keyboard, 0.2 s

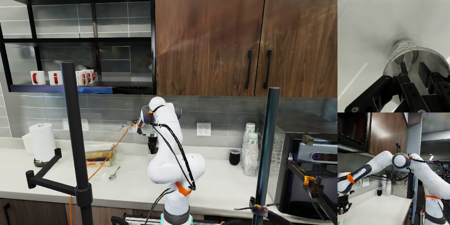R -126 737 1460, 0 100 0, 55 0 -83, 25. Camera 827, 0 26 97, 100 0 0

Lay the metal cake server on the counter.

> r16 x1
